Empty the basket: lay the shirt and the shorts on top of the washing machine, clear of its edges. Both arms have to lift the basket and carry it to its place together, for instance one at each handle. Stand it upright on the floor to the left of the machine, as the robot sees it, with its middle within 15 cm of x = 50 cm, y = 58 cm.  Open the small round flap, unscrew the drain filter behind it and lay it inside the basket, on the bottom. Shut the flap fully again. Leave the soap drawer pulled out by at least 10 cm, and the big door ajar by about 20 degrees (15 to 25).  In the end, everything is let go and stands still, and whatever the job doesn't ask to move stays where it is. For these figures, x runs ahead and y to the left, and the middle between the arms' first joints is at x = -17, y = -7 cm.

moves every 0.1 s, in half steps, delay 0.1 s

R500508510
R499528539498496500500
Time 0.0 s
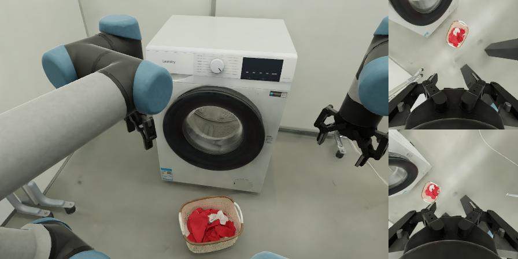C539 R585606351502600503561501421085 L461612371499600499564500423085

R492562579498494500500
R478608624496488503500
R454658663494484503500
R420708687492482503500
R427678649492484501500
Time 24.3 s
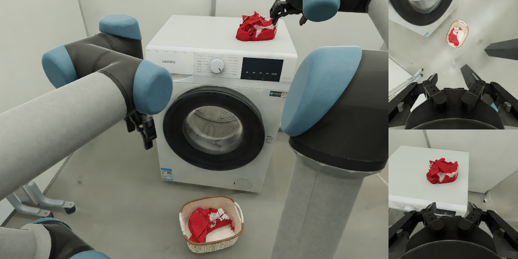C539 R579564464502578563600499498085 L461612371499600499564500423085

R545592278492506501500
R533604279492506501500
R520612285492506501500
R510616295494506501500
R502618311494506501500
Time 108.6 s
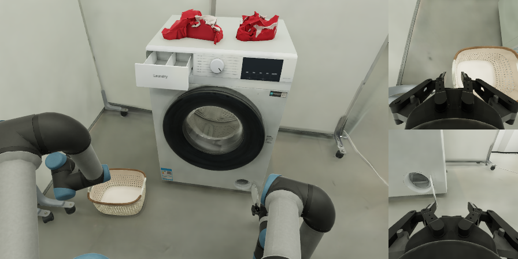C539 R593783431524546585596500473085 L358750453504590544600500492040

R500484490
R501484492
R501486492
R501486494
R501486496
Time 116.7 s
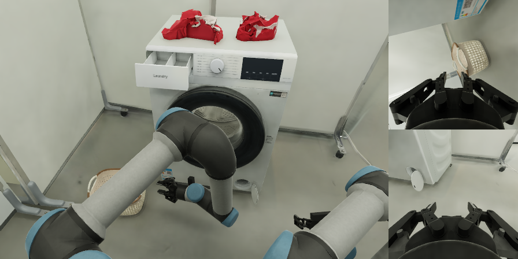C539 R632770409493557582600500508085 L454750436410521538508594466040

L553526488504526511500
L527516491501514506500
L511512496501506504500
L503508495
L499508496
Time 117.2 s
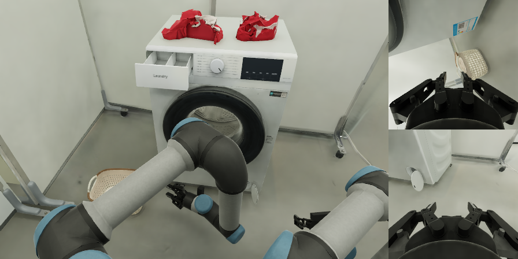C539 R632770409493557582600500508085 L465753434417512555494595470040

L498506498
L498504498
hold
hold
hold
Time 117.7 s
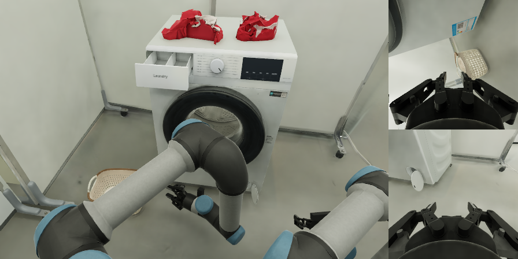C539 R632770409493557582600500508085 L465754434417511555493595470040

L507500507502502500500
L529502523506512501500
L566508549513524504500
L611514575521540504500
L662522597527558503500
L713534610533574500500
L758546612532588496500
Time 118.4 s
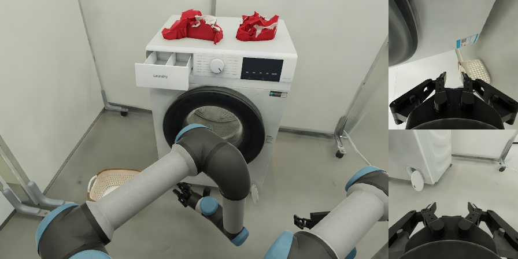C539 R632770409493557582600500508085 L477756442426505568487597479040

L712540584526572497500
L737552573521578492500
L760566555516584487500
L708554538510568488500
L734566525505576485500
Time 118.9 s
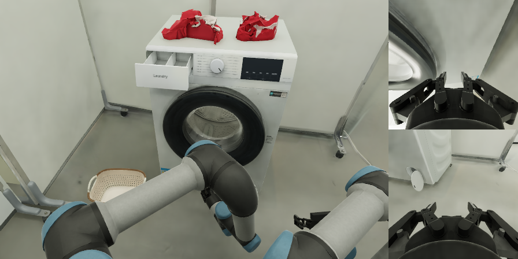C539 R632770409493557582600500508085 L512763456460495591485599498040

L743576507501578484500
L754586491496582480500
L701570486495564485500
L684568475491560485500
L655560470490550488500
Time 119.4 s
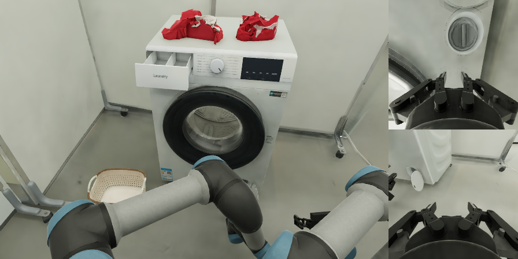C539 R632770409493557582600500508085 L547774457497496600494600503040

L623548472492540489500
L586534478493528493500
L552520486495516495500
L529512493497508496500
L513506496
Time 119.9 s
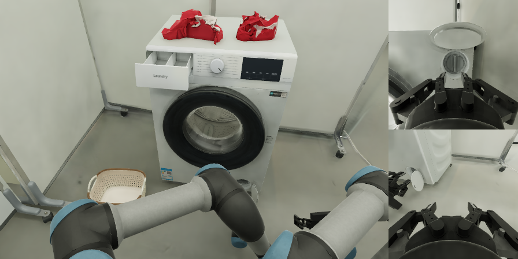C539 R632770409493557582600500508085 L563781454516500599499600500040

L508502497
L504500497
hold
hold
hold
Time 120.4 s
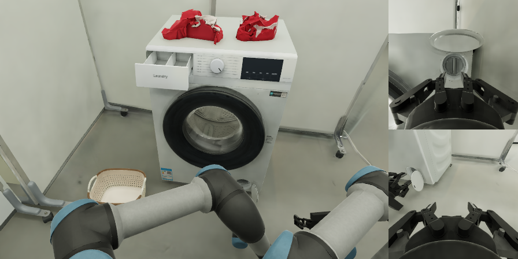C539 R632770409493557582600500508085 L565781454517500599500600500040

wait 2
L504500511500500500487
L510500523500500500487
L514502534500500500487
L516504542
L516504546
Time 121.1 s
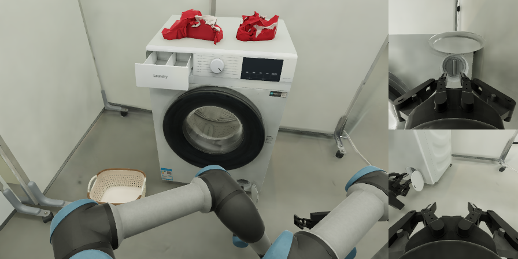C539 R632770409493557582600500509085 L566781455517500598500600500029

L515504548
L514504544
L510504545
L509504547
L505502550
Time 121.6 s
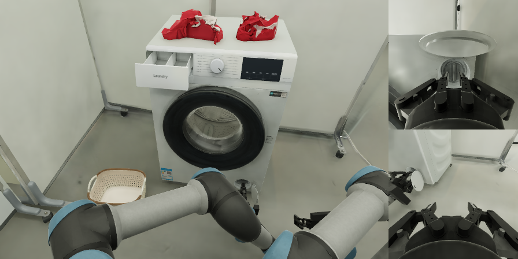C539 R632770409493557582600500509085 L569782461518500598500600500027

L503502540
L499502531
L497502519
L496502511
L495502507
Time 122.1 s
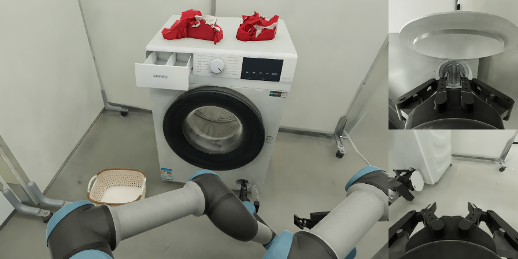C539 R632770409493557582600500509085 L570782466518500598500600500027

L495502505
L495500505
L494500503500500500486
L496500503500500500486
L498500500500502500486
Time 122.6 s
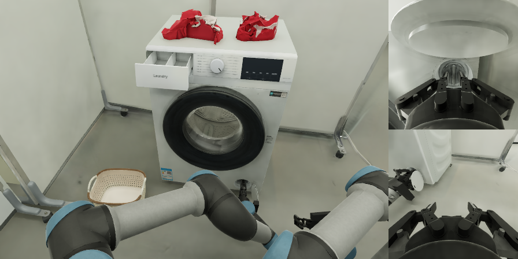C539 R632770409493557582600500509085 L570782467517500598500600500027

hold
L500500498500502500495
L502498500
L504496499
L504494501
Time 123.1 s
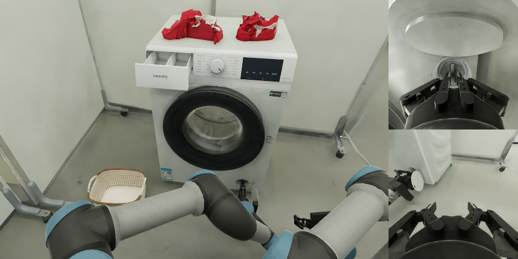C539 R632770409493557582600500509085 L569783467518501598500600499013

L504494501
L504496501
L504496501
hold
L502498502495498472500
L502498500490498447500
L502500500486498421500
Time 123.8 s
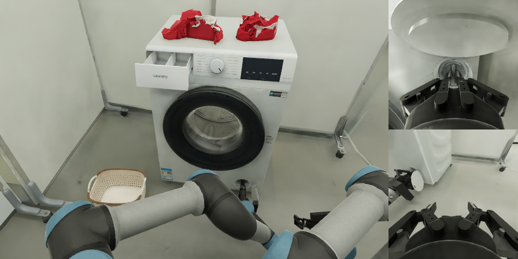C539 R632770409493557582600500509085 L569782467518500598503600499013

L500500498483500406500
L502500500481500396500
L502500500482500391500
L502500500482500389500
L502500500482500389500
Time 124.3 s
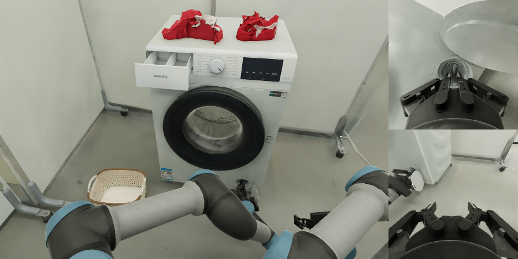C539 R632770409493557582600500509085 L569782467518501598548587491013

L502500500480500390500
L500500500480500390500
L500502500480500390500
L500502500480500390500
L500502498485500415500
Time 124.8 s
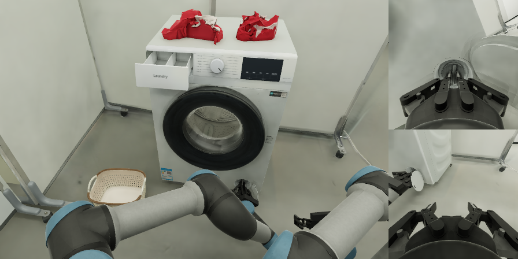C539 R632770409493557582600500509085 L570782467518500598588545484013

L500502498490500443500
L500502498494500467500
L500502498497500484500
L500502498499500492487
L500502498499500496487
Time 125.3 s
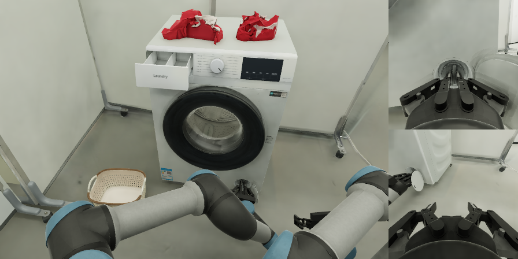C539 R632770409493557582600500509085 L570782467518500598597517483013

L500502498500500498487
hold
L500502498500500500492
L500502498500500502492
L500502498500500502492
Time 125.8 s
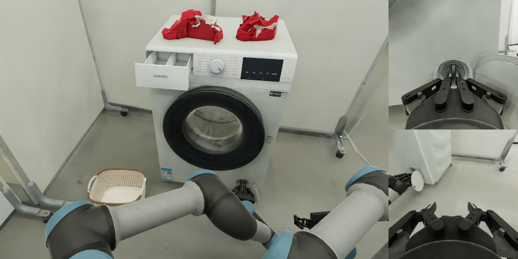C539 R632770409493557582600500509085 L570782467518500598597515483008

hold
hold
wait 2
L498502488
L496502476
L494502465
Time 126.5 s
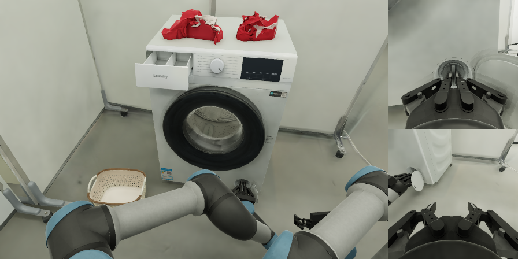C539 R632770409493557582600500509085 L570782467517500598597515483008

L492502457
L491502453
L491502451
L493498463
L493496463
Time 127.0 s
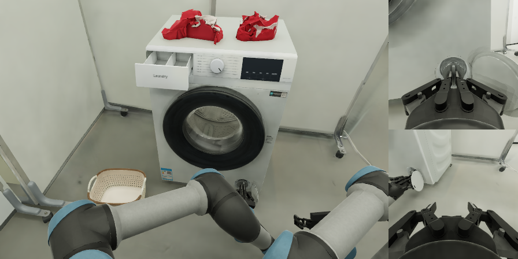C539 R632770409493557582600500509085 L569782461518500598597516482008

L493494463
L493494461
L493494459
L495492458
L495492460
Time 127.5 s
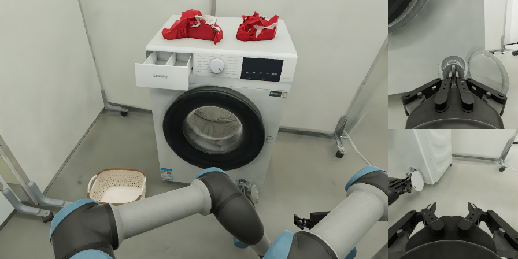C539 R632770409493557582600500509085 L567783454518500598597516482008

L496492464
L497492474
L498486476
L497478474
L497472470
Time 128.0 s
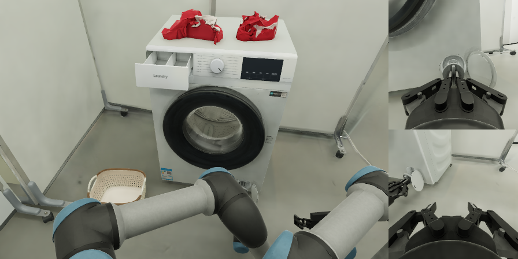C539 R632770409493557582600500509085 L566783448518500598597516482008

L496468466
L496466464
L496466464
L497472472
L499478482
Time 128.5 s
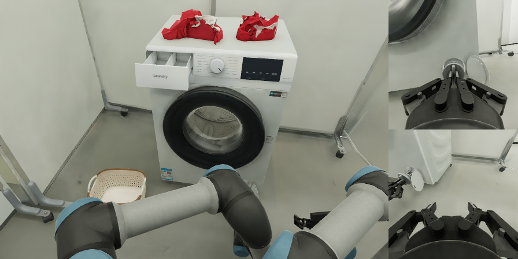C539 R632770409493557582600500509085 L565779443518500598597516482008

L501484492
L502488498
L502492502
L503494504
L503496504
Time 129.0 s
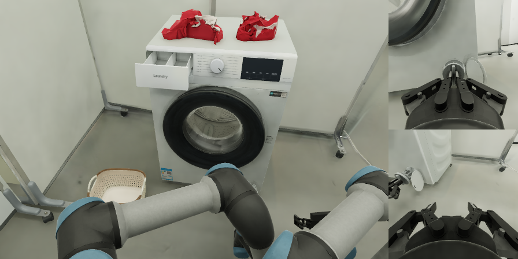C539 R632770409493557582600500509085 L565777441518500598597516482008

hold
hold
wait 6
L488502500498502500492
L464504502491504504492
L425506503479508508492
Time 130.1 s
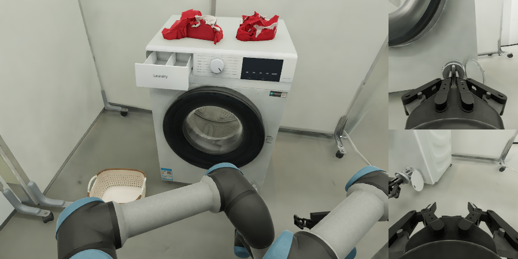C539 R632770409493557582600500509085 L565777441518500598597515482008

L380508499464510513492
L328510484446512514492
L279510459429510515492
L239508425413504512492
L286504429428500509492
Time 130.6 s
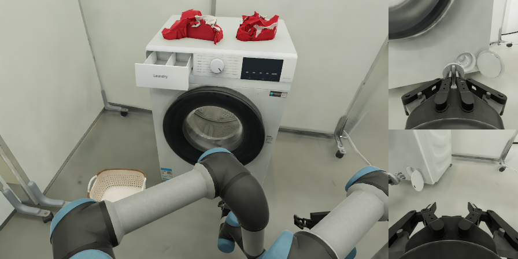C539 R632770409493557582600500509085 L546778440522522595595517474008

L270498397422494506492
L263490370419486502492
L314488391437486501492
L311480374435482502492
L329476374441480500492
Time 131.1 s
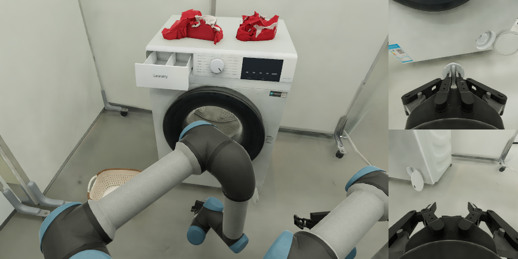C539 R632770409493557582600500509085 L512778426518558580595509472008

L358476389451482501492
L400480418465488500492
L440486448478492500492
L468492471488496500492
L485494486494498499492
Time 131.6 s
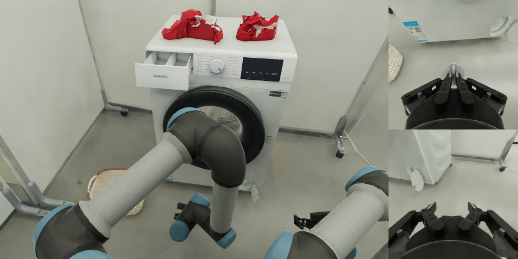C539 R632770409493557582600500509085 L493776412513574566597503478008

L493496493
L495498497
hold
hold
hold
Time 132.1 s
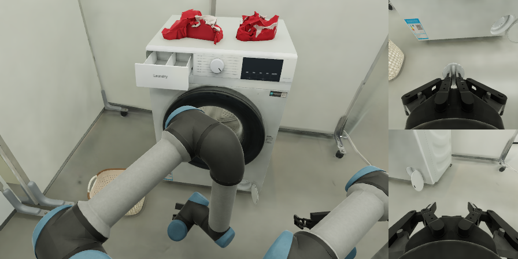C539 R632770409493557582600500509085 L491775410512576564598502478008

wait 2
L494492513500498502492
L473468543499496504492
L436430587496492509492
L386384632494488513492
L329336667491484518492
L350360639492486514492
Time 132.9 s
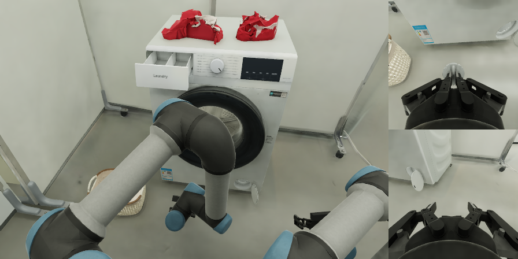C539 R632770409493557582600500509085 L487770417509577564598504480008

L306330641490486514492
L351372598494490509492
L312344597492488512492
L288326585492488512492
L325358564494490509492
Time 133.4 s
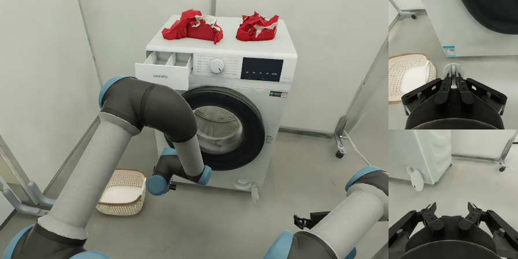C539 R632770409493557582600500509085 L462748437499580561599511487008

L322356550493490507492
L357386532495492505492
L398418520496494503492
L435448512
L465470506
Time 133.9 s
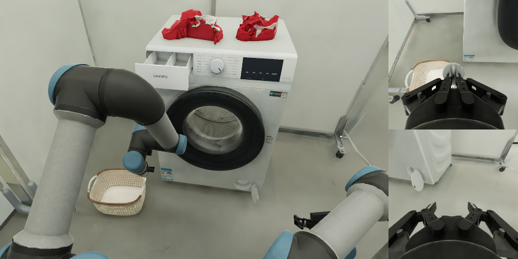C539 R632770409493557582600500509085 L435726446492581557599515492008

L485486505
L492492503
L498496502
hold
hold
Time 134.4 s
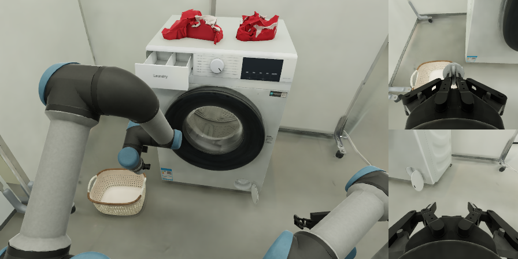C539 R632770409493557582600500509085 L431723446492582557599515493008

L504502501
L504502499
L502502500
L502504500
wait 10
L493512505
L469546522499500496492
L434598542499500492492
L391656558498500486492
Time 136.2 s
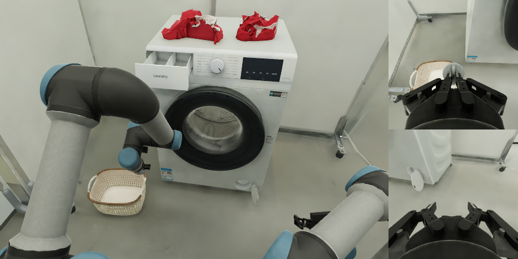C539 R632770409493557582600500509085 L431726447492582557599514493008

L351708562497500482492
L372674547497500484492
L353694533499500484492
L348698515501500484492
L350694501503500483492
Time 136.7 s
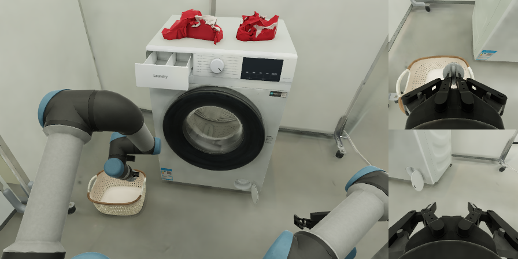C539 R632770409493557582600500509085 L413752455499583556599507492008

L373664492504500487492
L409614490503500491492
L443570490503500493492
L468536494
L483518497
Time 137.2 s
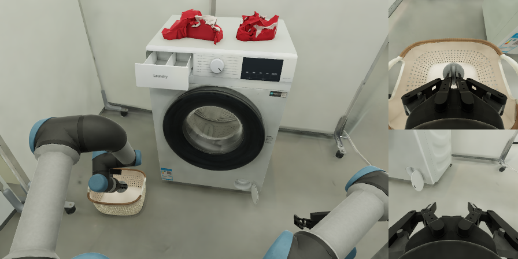C539 R632770409493557582600500509085 L397773455504582557600501492008

L492508499
L494502499
hold
hold
hold
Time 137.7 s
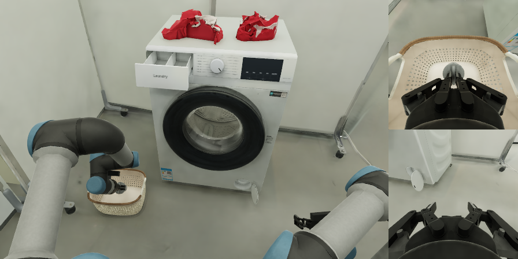C539 R632770409493557582600500509085 L395775455505582557600500492008

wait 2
L502510502
L502522502
L502534500
L502544500
L502548500
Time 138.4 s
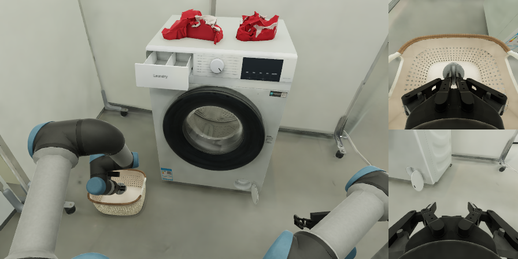C539 R632770409493557582600500509085 L395777454505582557600500492008

L502550500
L502550502
L502546502
L502534502
L502522500
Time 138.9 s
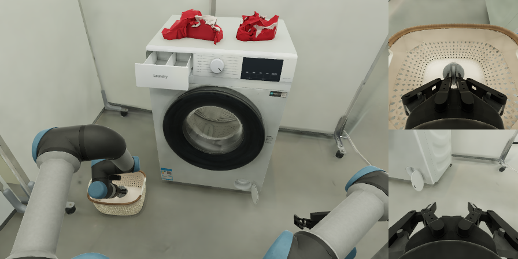C539 R632770409493557582600500509085 L395783454505582557600500492008

L502514500500500500540
L502508500500500500540
L502504500500500500540
L502502502500500500540
L502502502500500500540
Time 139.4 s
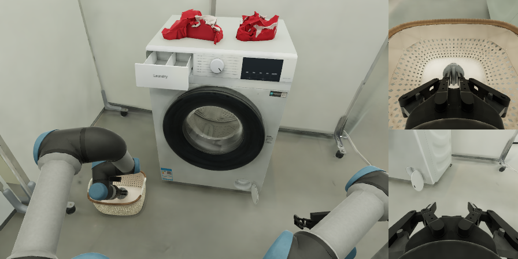C539 R632770409493557582600500509085 L395786454505582557600500492024

L502502502500500500529
L502500500498500500514
L502500500498500500512
L502500500498500500506
hold
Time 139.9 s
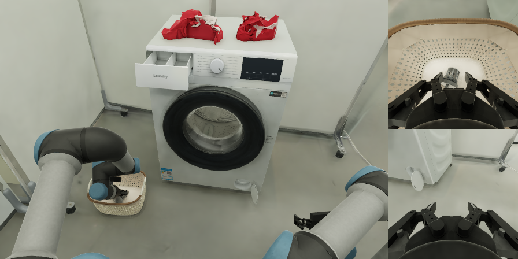C539 R632770409493557582600500509085 L395786455505582557600500493059

hold
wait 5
L499488496
L499476494
L499464492
L497454492
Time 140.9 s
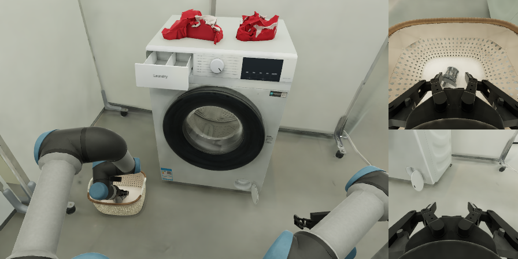C539 R632770409493557582600500509085 L395786454505583556600500493060

L497448492
L497446492
L497444492
L495444493
L495456495
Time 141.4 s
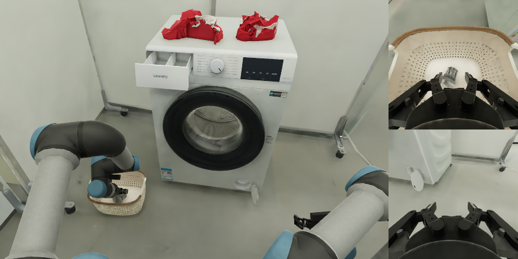C539 R632770409493557582600500509085 L395779452505583556600500492060

L496468499
L494478501
L494484503
L494488503
L494490503
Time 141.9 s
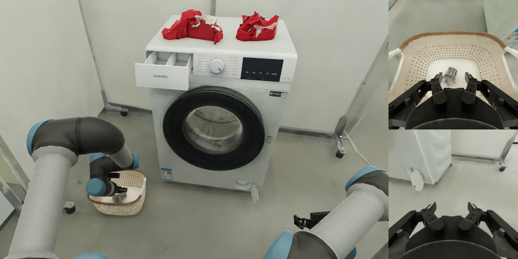C539 R632770409493557582600500509085 L395776451505583556600500492060

L496492503
L496494503
L498496502
hold
hold
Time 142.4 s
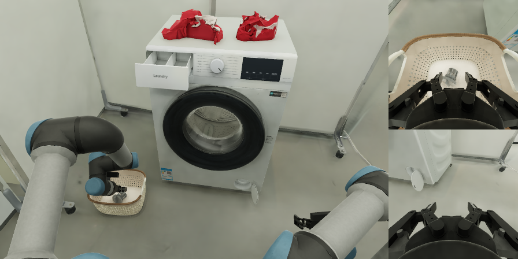C539 R632770409493557582600500509085 L395774452505582557600500493060

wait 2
L501484492
L497436470
L495376436
L492326402
L495306381
L496328387
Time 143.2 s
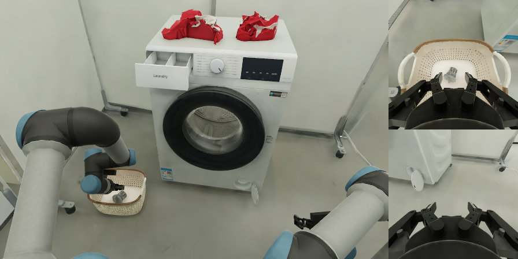C539 R632770409493557582600500509085 L394762446505582557600500493060

L499378415
L500424445
L501460469
L499482486
L501492492
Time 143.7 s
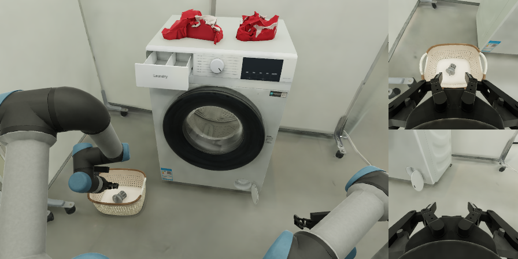C539 R632770409493557582600500509085 L394744434505582557600500493060

L499498496
hold
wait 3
R489506508
R464520527498502498500
R426540554497504496500
